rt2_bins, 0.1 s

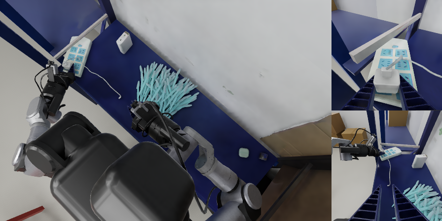R 196 218 267, -5 91 -41, 100 5 0, 24. L 146 647 48, 76 53 -37, 57 -82 0, 41. Camera 147 -8 1126, 14 13 -98, 67 -74 0

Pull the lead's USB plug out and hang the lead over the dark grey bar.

0 128 128 128 128 128 128 193 130 119 134 130 126 121 255
